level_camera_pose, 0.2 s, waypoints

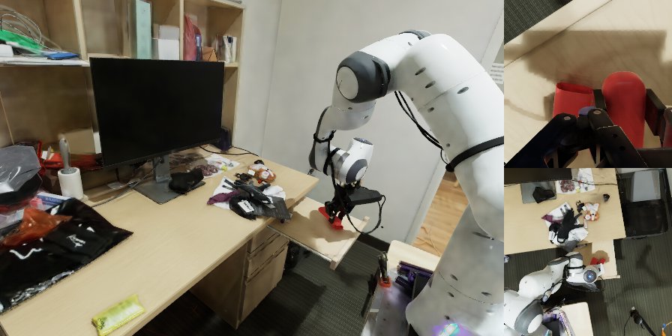R 401 611 920, -2 100 6, -93 0 -37, 36. Camera 603, 4 42 91, 99 -11 0
R600653480498600506407500463036

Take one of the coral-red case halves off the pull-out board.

R600651479498600506407500463000
